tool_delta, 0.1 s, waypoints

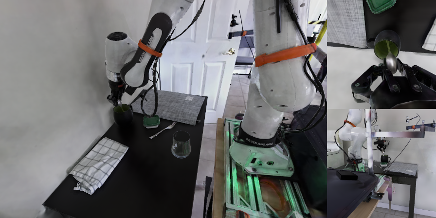R -248 412 682, -24 93 26, -32 18 -93, 34. Camera 572, -2 56 83, 100 3 0

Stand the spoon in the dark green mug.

R492501506500497501466
